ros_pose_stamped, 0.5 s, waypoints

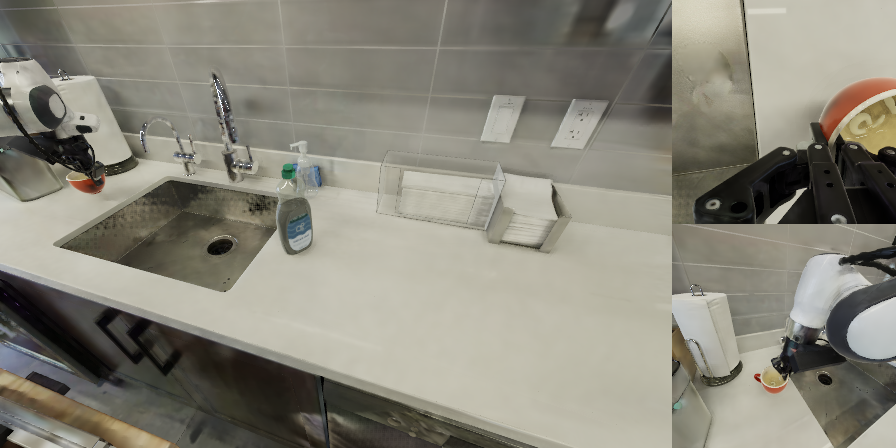R 574 369 75, 13 15 -98, 5 99 16, 7. Camera 71 -579 482, 75 24 -61, 30 -95 -2
pose: {position: {x: 0.5744, y: 0.3694, z: 0.0745}, orientation: {x: 0.032, y: 0.995, z: 0.076, w: 0.062}}
gripper: {position: 0.0071}

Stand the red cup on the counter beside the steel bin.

pose: {position: {x: 0.5767, y: 0.3890, z: 0.0565}, orientation: {x: 0.026, y: 0.995, z: 0.072, w: 0.060}}
gripper: {position: 0.0000}
